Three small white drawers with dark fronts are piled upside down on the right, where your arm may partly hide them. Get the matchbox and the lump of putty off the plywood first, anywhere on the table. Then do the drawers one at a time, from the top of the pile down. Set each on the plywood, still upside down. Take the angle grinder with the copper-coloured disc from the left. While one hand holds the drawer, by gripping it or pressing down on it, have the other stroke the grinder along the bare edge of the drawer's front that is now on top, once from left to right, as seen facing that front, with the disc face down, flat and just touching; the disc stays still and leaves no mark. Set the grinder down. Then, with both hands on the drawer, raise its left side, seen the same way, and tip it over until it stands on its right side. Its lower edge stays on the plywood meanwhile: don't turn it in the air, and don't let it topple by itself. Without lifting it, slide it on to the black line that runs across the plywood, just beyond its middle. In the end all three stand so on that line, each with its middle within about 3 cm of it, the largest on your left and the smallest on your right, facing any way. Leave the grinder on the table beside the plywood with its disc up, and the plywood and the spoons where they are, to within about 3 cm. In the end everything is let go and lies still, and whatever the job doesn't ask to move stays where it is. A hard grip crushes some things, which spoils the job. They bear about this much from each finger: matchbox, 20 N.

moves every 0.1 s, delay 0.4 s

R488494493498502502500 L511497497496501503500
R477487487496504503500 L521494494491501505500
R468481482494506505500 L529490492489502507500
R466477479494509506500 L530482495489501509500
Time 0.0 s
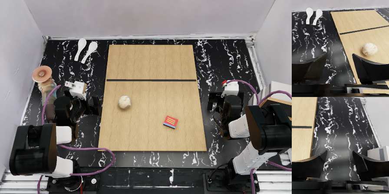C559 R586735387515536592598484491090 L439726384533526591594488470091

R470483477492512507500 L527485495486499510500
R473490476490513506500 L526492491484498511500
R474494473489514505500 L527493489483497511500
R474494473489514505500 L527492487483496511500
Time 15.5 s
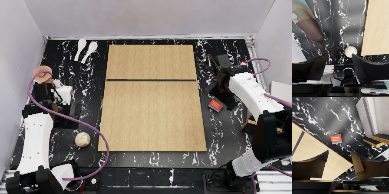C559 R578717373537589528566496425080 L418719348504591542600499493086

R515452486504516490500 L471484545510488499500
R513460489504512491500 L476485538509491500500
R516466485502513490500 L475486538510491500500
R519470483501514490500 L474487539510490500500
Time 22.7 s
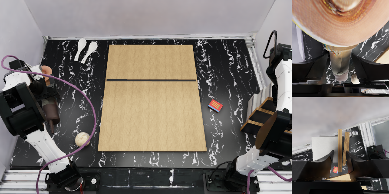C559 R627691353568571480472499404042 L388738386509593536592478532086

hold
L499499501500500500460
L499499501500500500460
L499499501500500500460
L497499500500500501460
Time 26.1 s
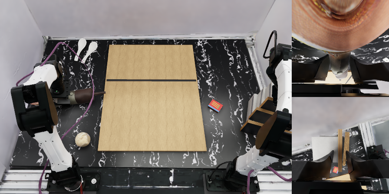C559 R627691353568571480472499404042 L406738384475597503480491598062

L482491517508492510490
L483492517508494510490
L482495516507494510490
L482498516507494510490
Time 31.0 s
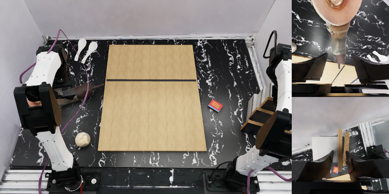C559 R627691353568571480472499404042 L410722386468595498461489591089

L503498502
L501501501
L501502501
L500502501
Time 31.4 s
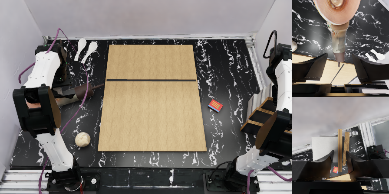C559 R627691353568571480472499404042 L411718386468595501460486591089

L500502501
L499502501
L499502501
hold
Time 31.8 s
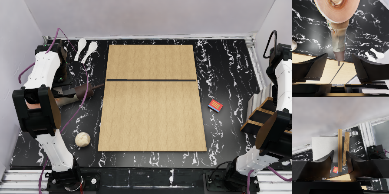C559 R627691353568571480472499404042 L411718387469595502460486591089

L499502501
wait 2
R500500500500500500460
R500500500500500500460
R500500500500500500473
R500501500500500500489
R500501500500500500488
R500500500500500500488
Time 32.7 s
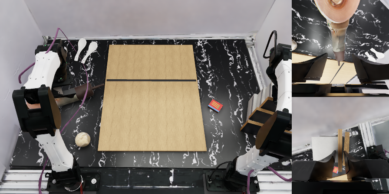C559 R627691353568571480472500404020 L411718387469595502460486591089

R502489502502500498490 L500501499498508499500
R504478505503500497490 L500500498497516498500
R504463508503495497490 L501500498496523497500
R504453510503491497490 L500499498496527496500
R503465505500491498490 L498499498497521497500
R498478503498489499490 L497498499498518498500
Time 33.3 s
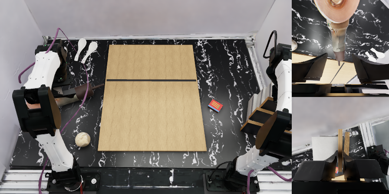C559 R627691353568571480472500404013 L412718387470595502463486592089

R494490502497487499490 L498498500499516498500
R490491505498484499490 L498497500500516498500
R488489508501482499490 L497497500500516498500
R486488510503481498490 L496497500500515498500
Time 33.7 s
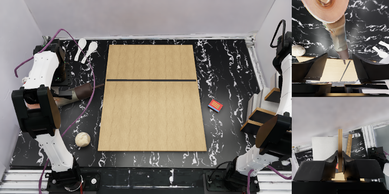C559 R628679357570570488478506403013 L412718386474596504482491598089

R485488511504481498490 L497497500500516498500
R485490512505482498490 L497496500500516498500
R485492514505482499490 L497496500501516498500
R486492515505482499490 L497496501501516499500
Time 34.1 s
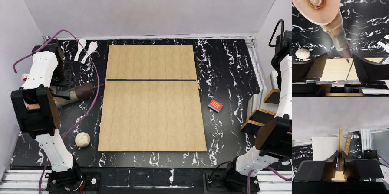C559 R626678357571570493491499400013 L412718386476597506496493600089

R486492515506482499490 L497495501502515499500
R485491516506482498490 L497495501502516499500
R484491516506481499490 L497495500502515499500
R480489519507478499490 L497495500502520499500
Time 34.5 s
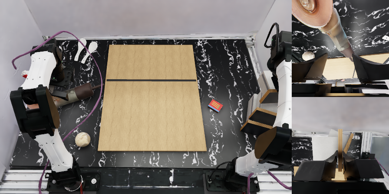C559 R622677359571570505508499400013 L412719385479598507510495599089

R477490521507474499490 L497494499502524498500
R473490522508471499490 L497494499503527498500
R471489523508469499490 L497494498503529499500
R470489524508469499490 L497493498504530499500
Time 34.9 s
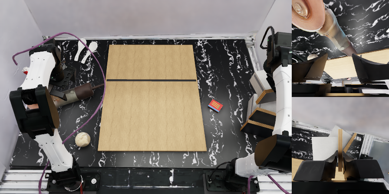C559 R617677361569571516524498403013 L413718385482598510525495597089

R468489526509469499490 L498493498504531500500
R466491526509468499490 L498493497505531500500
R464492526509468500490 L498493496506531500500
R463492525509468500490 L498493496506531501500
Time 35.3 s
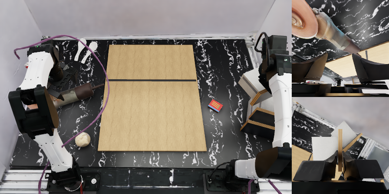C559 R610677363562571532548497412013 L412718385487598513547495588089

R461492525510468501490 L498493496506531501500
R464492524510471501490 L498494497506527501500
R468492522511475501490 L498496497506523501500
R471490522511478502490 L498496497506520501500
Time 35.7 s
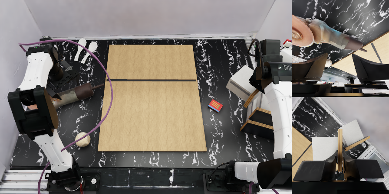C559 R601678366551572547571496429013 L413718385492598518569493572089

R472490521511480502490 L497495498506518501500
R472488521511480502490 L498494498506517500500
R471489520512480502490 L498495498506516500500
R471489519512480503490 L498495498506516500500
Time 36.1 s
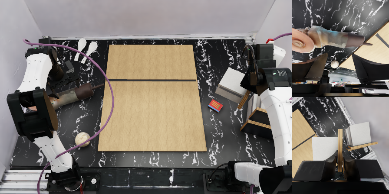C559 R592680368538573557586496449013 L413718385496598521585492552089

R471488519512480503490 L498495498506516501500
R470487520512480503490 L499495499507516501500
R470487520512480503490 L499495498507515501500
R469488519512480504490 L499495498507515501500
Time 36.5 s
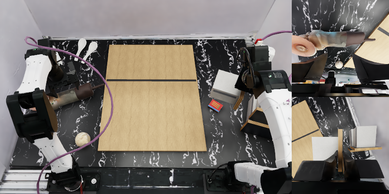C559 R587682369528573562593495463013 L413718384499597524592491539089

R469488519511480504490 L499495499507515501500
R463488519512476504490 L499495500508520501500
R457490520512472504490 L499495499509524502500
R452493520511469504490 L499495499510527503500
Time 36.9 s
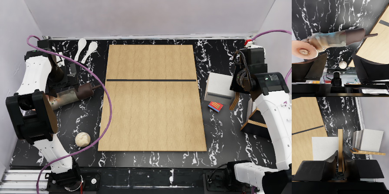C559 R581684370518574565597496478013 L413718384502597526596492525089

R450494519511467505490 L499495499511529503500
R449494519511466505490 L499495500511529504500
R448497519511466505490 L499495500512530504500
R446500518510465505490 L499496500512530505500
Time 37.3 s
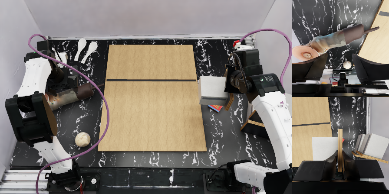C559 R573686371505574567600496496013 L413718383505596528599493508089

R445502518510465506490 L500495501513530505500
R445504516509464506490 L500495502513530505500
R445504515509464507490 L500495502514530505500
R444505512509464507490 L500496502514529505500
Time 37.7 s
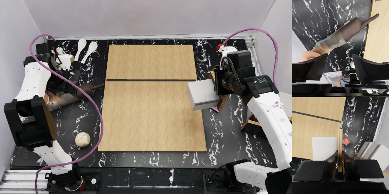C559 R563689372487574566597496523013 L413717382509594532598497481089

R443506511509464507490 L500496501514529506500
R442508508509463508490 L501496503515529506500
R442508507509463508490 L501496503515530507500
R442508506508463509490 L501496503515529507500
